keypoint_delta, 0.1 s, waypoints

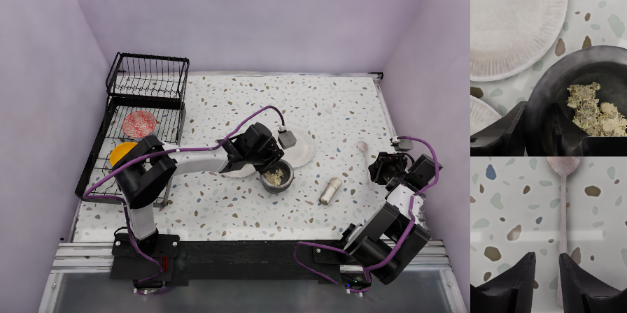R 464 859 444, -3 52 85, 100 4 0, 22. L 129 860 456, 69 64 33, 44 -1 -90, 19. Camera 942, 1 87 49, 100 -1 0

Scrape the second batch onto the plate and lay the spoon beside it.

R506498499509499503509496501 L501499500490502517507502482
